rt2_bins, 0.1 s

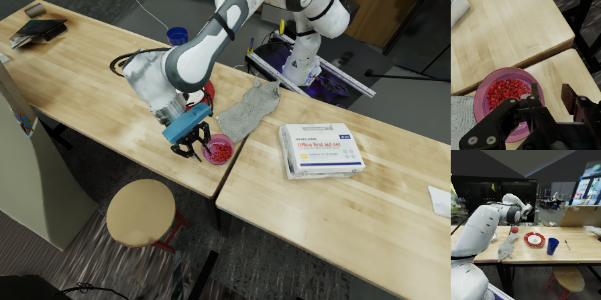R 712 137 90, -13 55 -83, 99 -2 -16, 36. Camera 875 428 724, -32 -36 -88, -75 66 1

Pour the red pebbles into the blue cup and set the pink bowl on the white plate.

0 130 128 127 129 129 125 151
